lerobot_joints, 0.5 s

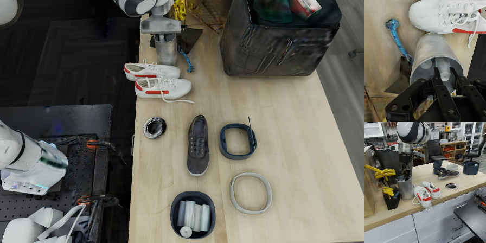R joints 48 24 -1 -110 13 141 -52, 438 491 147, 0 17 -99, -100 3 0, 22. Camera 481 -261 845, 2 46 -89, 100 -6 -1
{"j1.pos": 47.9, "j2.pos": 24.1, "j3.pos": -1.4, "j4.pos": -110.4, "j5.pos": 12.5, "j6.pos": 140.9, "j7.pos": -52.2, "grip.pos": 25}

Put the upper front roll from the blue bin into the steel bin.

{"j1.pos": 47.4, "j2.pos": 26.6, "j3.pos": -0.8, "j4.pos": -109.6, "j5.pos": 13.1, "j6.pos": 143.2, "j7.pos": -53.3, "grip.pos": 0}
